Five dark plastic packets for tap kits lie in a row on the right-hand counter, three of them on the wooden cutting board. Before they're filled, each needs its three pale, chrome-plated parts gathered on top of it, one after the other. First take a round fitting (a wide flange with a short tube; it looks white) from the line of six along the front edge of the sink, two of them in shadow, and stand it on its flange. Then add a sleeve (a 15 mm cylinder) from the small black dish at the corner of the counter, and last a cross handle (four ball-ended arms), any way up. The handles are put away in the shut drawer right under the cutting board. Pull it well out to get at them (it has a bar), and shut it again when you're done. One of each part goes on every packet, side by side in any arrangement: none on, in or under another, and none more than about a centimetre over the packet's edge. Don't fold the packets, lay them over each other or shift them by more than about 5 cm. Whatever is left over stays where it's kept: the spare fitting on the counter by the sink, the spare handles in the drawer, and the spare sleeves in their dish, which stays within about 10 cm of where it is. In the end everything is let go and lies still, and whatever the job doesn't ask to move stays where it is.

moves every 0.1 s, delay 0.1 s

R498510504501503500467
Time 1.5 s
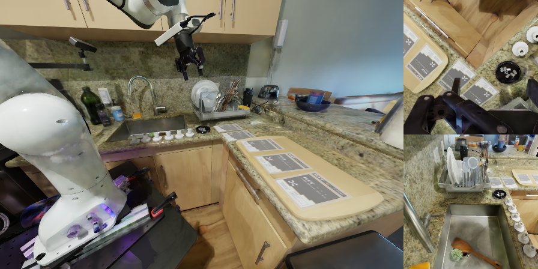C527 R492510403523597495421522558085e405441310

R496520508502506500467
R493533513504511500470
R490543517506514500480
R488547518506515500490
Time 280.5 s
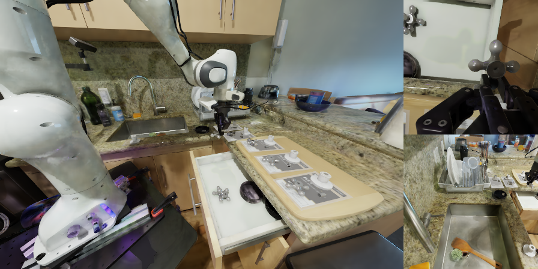C527 R524573389499600502468497595015e438447334

R511499545496506502490
R511499545497507502490
R512498546497507502490
R512498546497507502490
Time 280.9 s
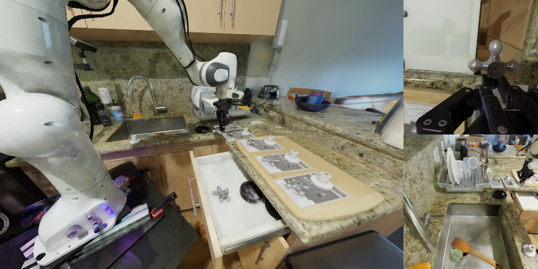C527 R528574403499600502471498596015e443452341

R512497546497507502490
R512497547497507502490
R512497547497507502490
R512497546497507502490
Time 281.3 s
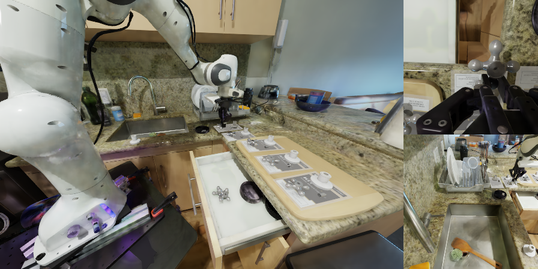C527 R532574417498600502475498597015e448458348

R513497547497507502490
R513497547497507502490
R513497547497507501490
R513498547497507501490
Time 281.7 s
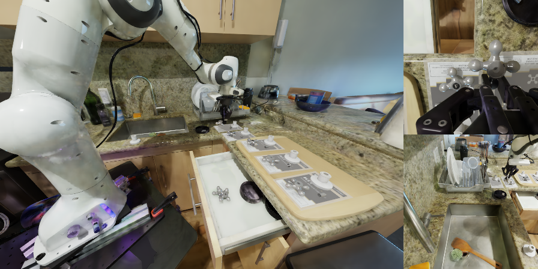C527 R536574430497600502479498598015e454465356

R513500548497507501490
R513500547497507501490
R511511536496506501490
R508518524496505500490
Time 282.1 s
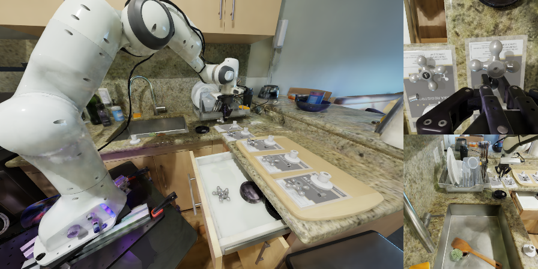C527 R539576444496600502482497598015e458475363

R504522514497504500490
R501520506497504500490
R500514503497503500490
R500508502498503499490
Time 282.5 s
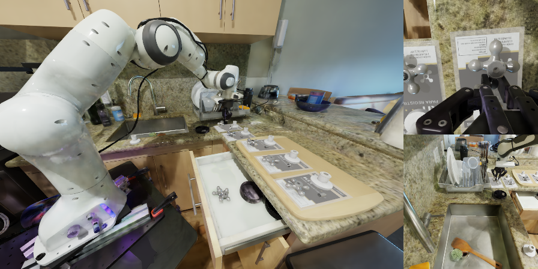C527 R541584448495600501483499599015e462484367

R500505502498503499490
R499503502499503499490
R499502502499503499490
R499502502499503498490
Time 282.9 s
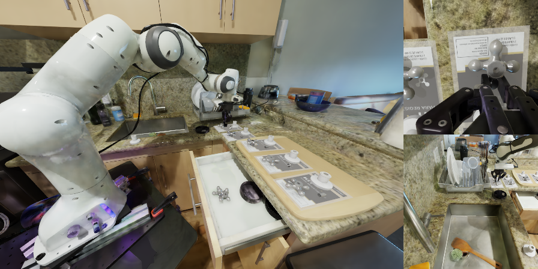C527 R541588448494600500483499599015e462486368

R499503501499503498490
R499501501499503498490
R498499500498503499490
R497497500498503499490
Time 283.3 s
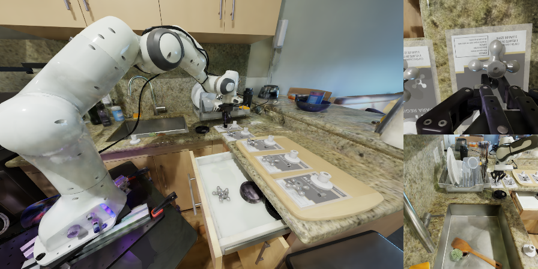C527 R541590448495600500483499599015e463487368

R497497500498503499490
R497497500498503499490
R497497500498503499490
R497497500498502499490
R498497499
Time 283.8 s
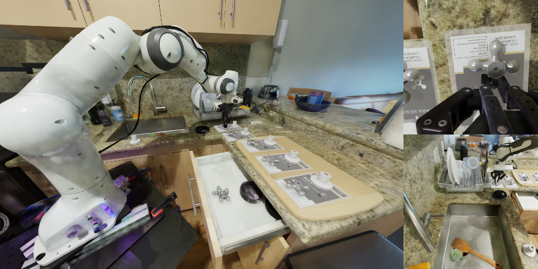C527 R541590449495600500485499599015e463487368

R499497498
R501498496
R502498495
R502498496
